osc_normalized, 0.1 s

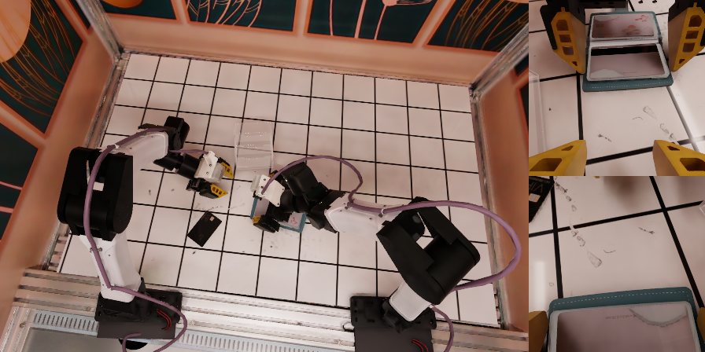R 269 15 19, 19 68 -71, 96 -28 -1, 96. L 306 111 48, -22 -83 -51, -96 27 -2, 40. Camera 17 12 868, 36 0 -93, 2 -100 1

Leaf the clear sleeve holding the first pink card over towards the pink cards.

[-0.002, -0.009, 0.006, 0.061, -0.022, 0.001, -0.88, -0.003, -0.015, -0.010, 0.001, 0.004, 0.003, 0.20]
